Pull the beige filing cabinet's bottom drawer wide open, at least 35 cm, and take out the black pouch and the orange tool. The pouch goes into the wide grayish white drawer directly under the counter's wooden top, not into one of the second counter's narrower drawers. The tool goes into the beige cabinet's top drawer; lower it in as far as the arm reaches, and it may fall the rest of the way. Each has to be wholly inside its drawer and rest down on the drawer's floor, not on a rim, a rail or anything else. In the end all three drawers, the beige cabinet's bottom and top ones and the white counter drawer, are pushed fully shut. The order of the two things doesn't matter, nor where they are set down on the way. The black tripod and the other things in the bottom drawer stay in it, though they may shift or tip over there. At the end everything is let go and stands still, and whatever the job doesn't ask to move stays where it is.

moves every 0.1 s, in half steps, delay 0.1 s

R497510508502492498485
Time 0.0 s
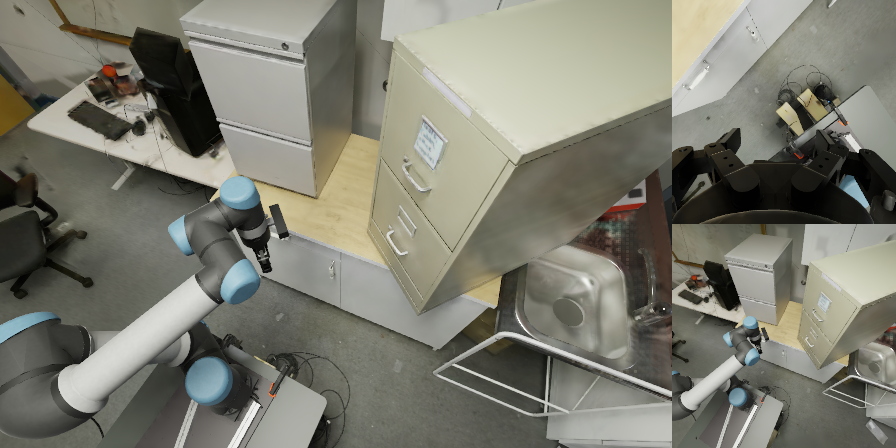C556 R448704356499600500538500407085

R496522516502484496485
R490550537507462491487
R484572551510448487500
R479590562512434483500
R479594564510432481500
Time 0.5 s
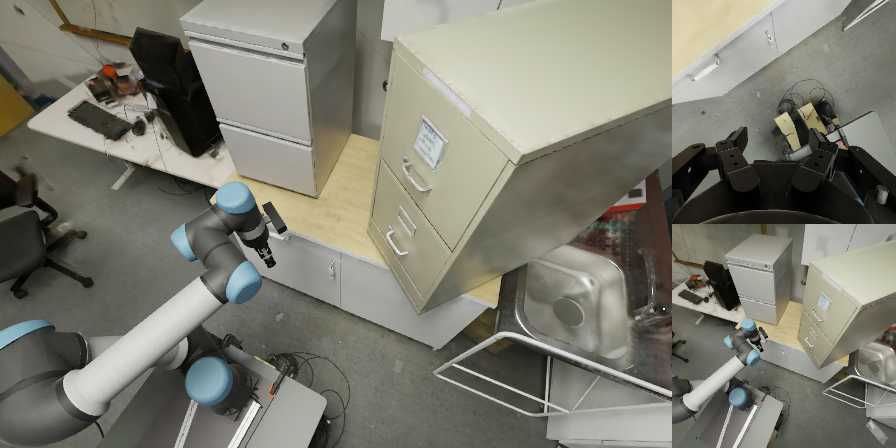C556 R446717366507599508567501426070

R477596566510432479500
R477596566508432479500
R475598564508432479500
R477598564507432477500
R475600562507434475500
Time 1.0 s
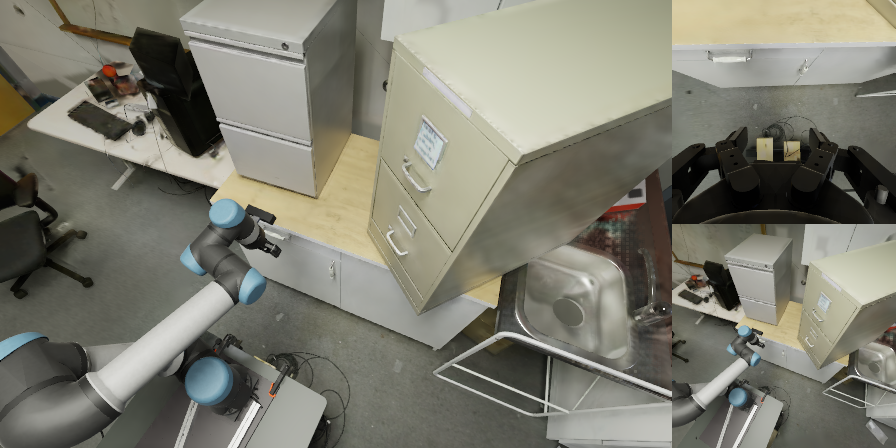C556 R441736380516596521593492465070

R475600564505434472500
R473602561505434470500
R471600561504436468500
R471600559504436468500
R469602559504436466500
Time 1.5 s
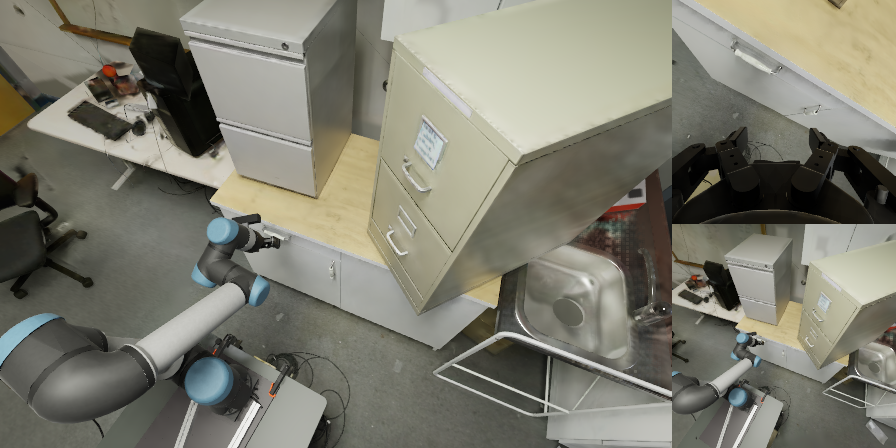C556 R435759397525589538593467518071

R469602559504436466500
R467602557504438464500
R469600557504440462500
R468602555504442460500
R468600555507442458500
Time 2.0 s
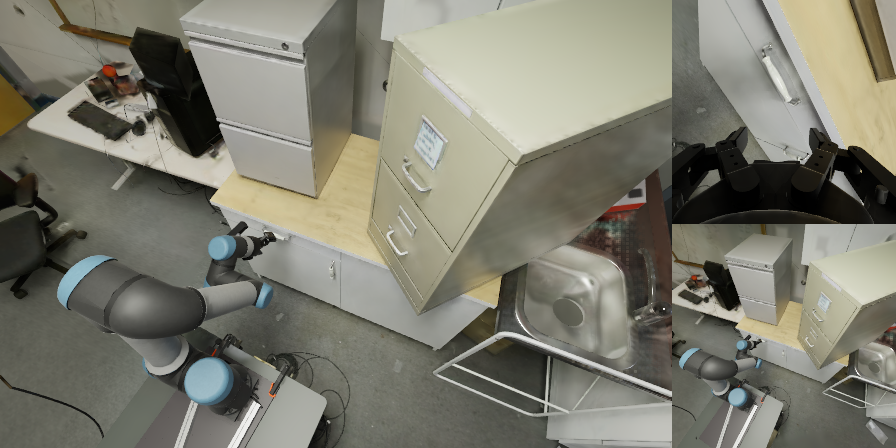C556 R430779409528580553565444551070

R466600553507444456500
R477594558508452461500
R487590565508462467500
R502566559504478480500
R507546547501490492500
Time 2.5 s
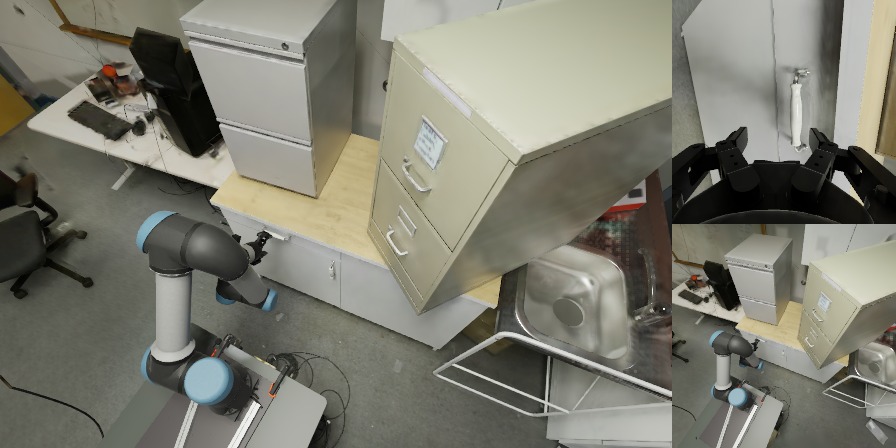C556 R426799424528568568526426563070

R507518523
R503510508
R498504496
R500504498
R500504498
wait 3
R505512509
R512520517
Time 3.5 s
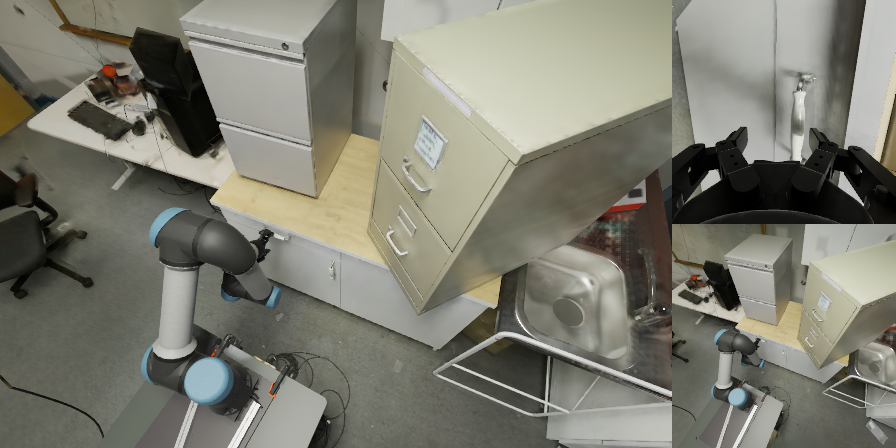C556 R427802427528568568526427563070

R517530528
R517532532
R510528519
R504520504
R497508488496502502500
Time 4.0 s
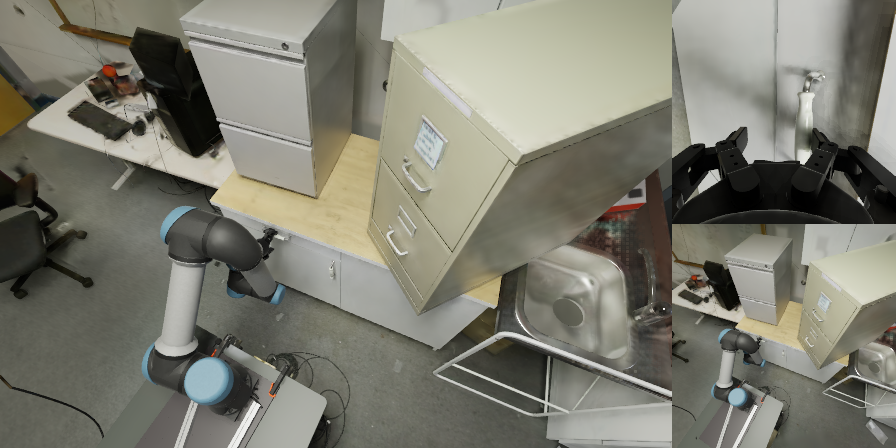C556 R429807431528568568526427563071

R494502485494502501500
R489500473487502505500
R486498466487500505500
R481498454483500508500
R478496447481500508500
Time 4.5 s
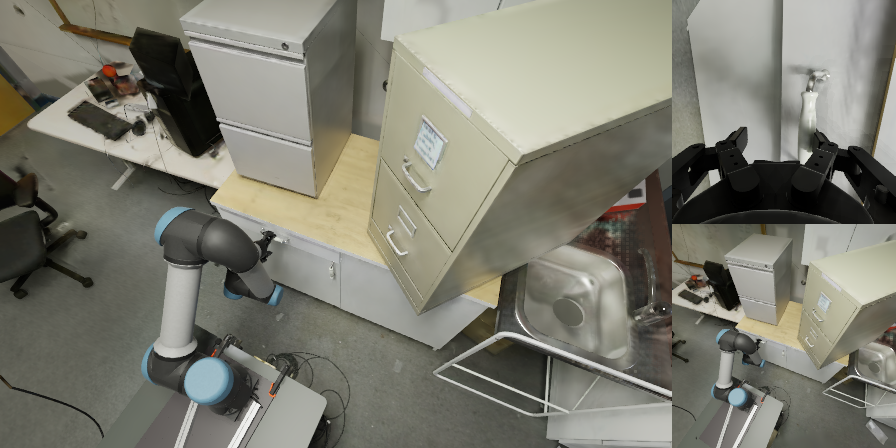C556 R426807424525575561529434569071

R473496437477500509500
R470496428477500509500
R465496418477500509500
R462496411477500509500
R459498403477500509500
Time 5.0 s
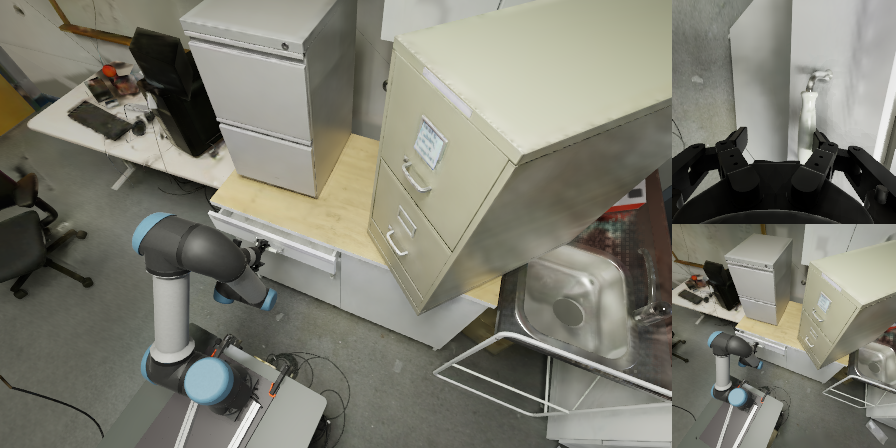C556 R420806410520585548533448579071

R455498396477500509500
R453498394481500508500
R453500394483500506500
R458502405489500505500
R461502413491500505500
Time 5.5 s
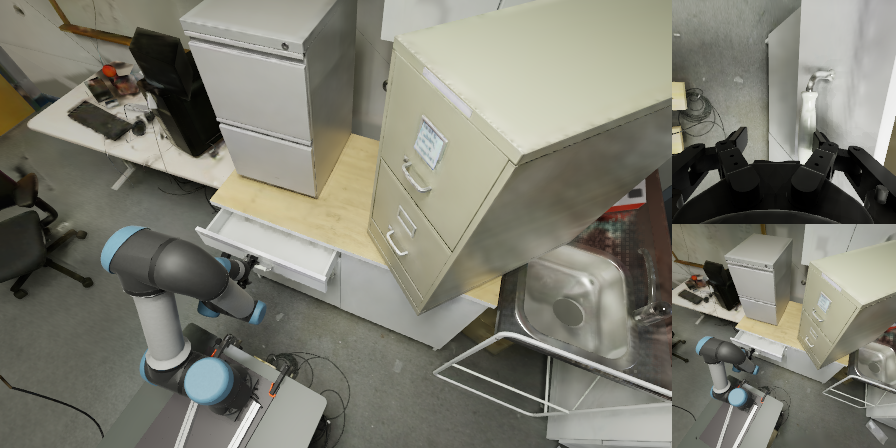C556 R411806387516592536536461585071

R469502432494500503500
R474502443
R482502462
R487502472
R491502487
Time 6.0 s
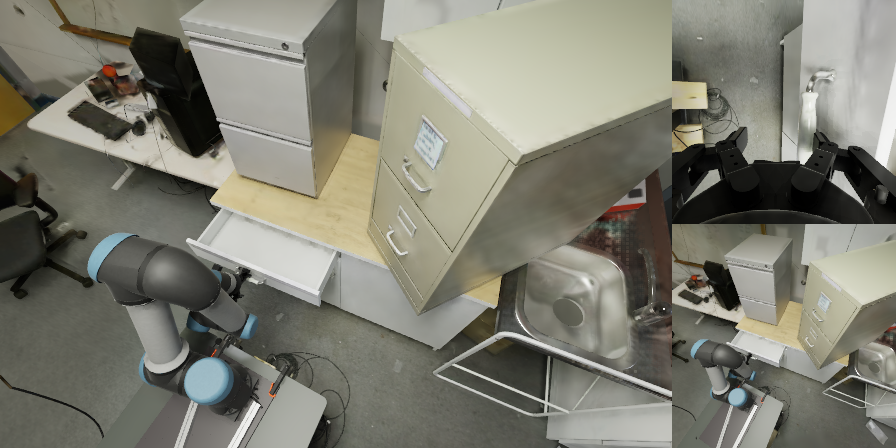C556 R407806376514593533536464586071

R495502493
R496502496
R496502498
R496500498
R496502498
R498500498
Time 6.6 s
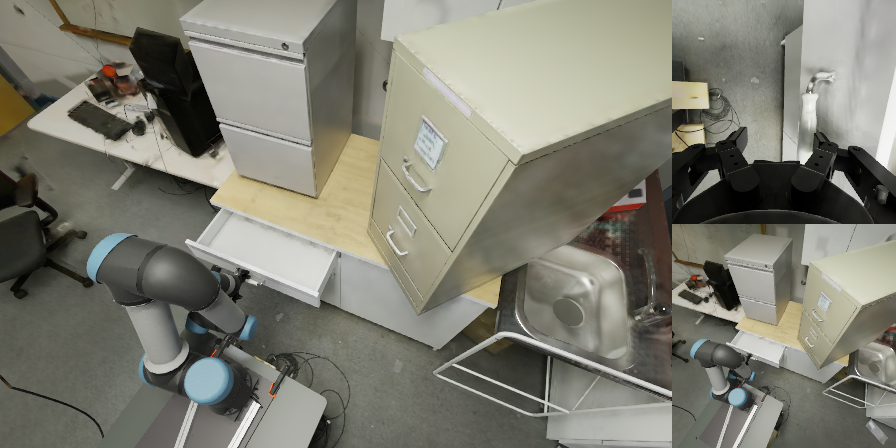C556 R406806376514593533536464586071

hold
hold
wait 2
R498486498
R498472496
R504438480498500496500
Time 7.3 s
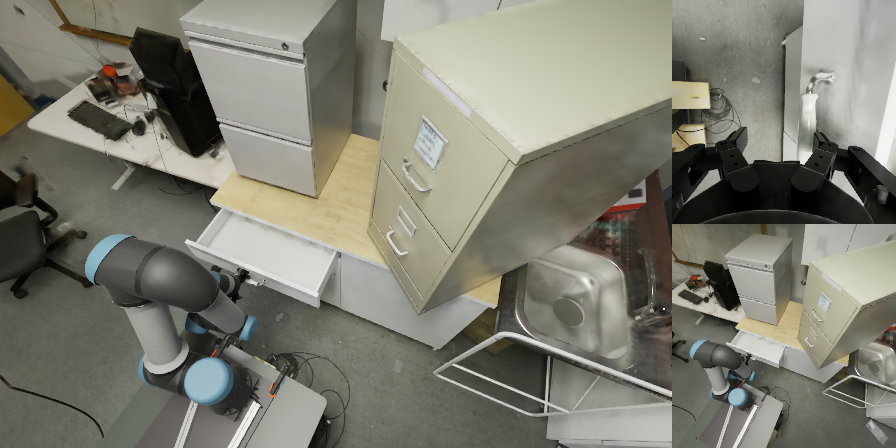C556 R406803375514594532536465586071

R510416467497502492500
R542394452492508481500
R568390449491514473500
R601392461491522473500
R615394477494526479500
